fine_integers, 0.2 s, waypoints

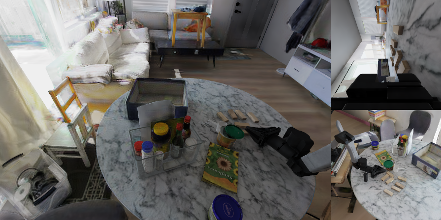R 526 -205 59, 96 -26 -9, -9 3 -100, 12. Camera 370 455 587, 59 -51 -62, -63 -78 5
52630,-20538,5922,-11223,14813,-13465,1182

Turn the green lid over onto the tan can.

53093,-20908,7057,-11025,14575,-13775,1232
